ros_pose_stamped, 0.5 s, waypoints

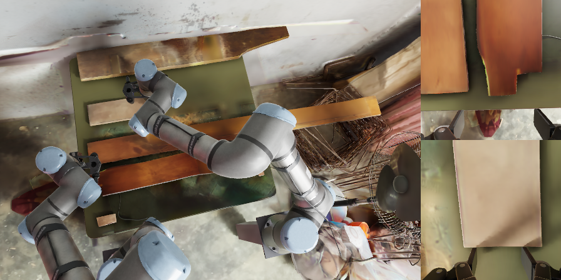R 638 109 15, 0 0 -100, 100 -3 0, 60. L 362 404 89, 1 1 -100, -100 2 -1, 88. Camera 120 86 1239, 25 -15 -96, -20 -97 10
right_pose: {position: {x: 0.6376, y: 0.1088, z: 0.0145}, orientation: {x: 0.719, y: 0.695, z: -0.002, w: 0.001}}
right_gripper: {position: 0.0602}
left_pose: {position: {x: 0.3623, y: 0.4040, z: 0.0890}, orientation: {x: -0.700, y: 0.714, z: 0.001, w: 0.005}}
left_gripper: {position: 0.0876}

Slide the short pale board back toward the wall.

right_pose: {position: {x: 0.6375, y: 0.1104, z: 0.0147}, orientation: {x: 0.719, y: 0.695, z: -0.004, w: 0.000}}
right_gripper: {position: 0.0596}
left_pose: {position: {x: 0.3622, y: 0.4040, z: 0.0890}, orientation: {x: -0.700, y: 0.714, z: 0.001, w: 0.005}}
left_gripper: {position: 0.0872}
